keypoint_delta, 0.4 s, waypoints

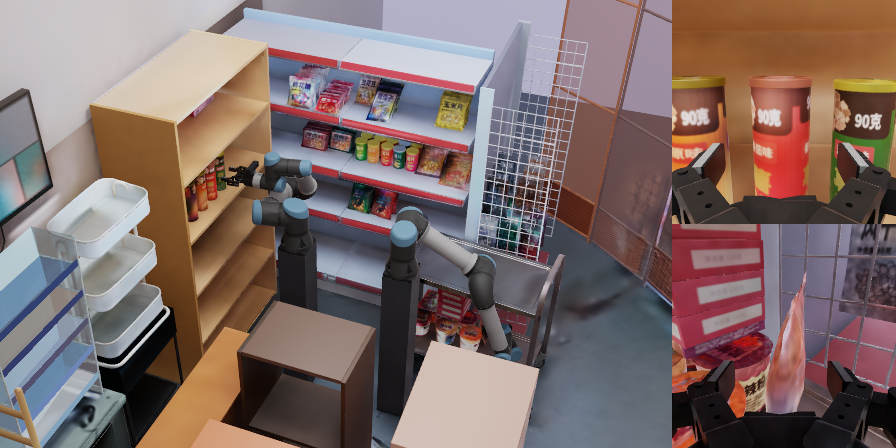R 801 2962 3194, -24 21 95, 97 1 25, 69. L -528 2162 3397, -94 0 35, 35 0 94, 82. Camera 2003, 0 59 81, 100 0 0

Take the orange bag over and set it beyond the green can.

R493505537515500504485500497 L500500500501500504498500496
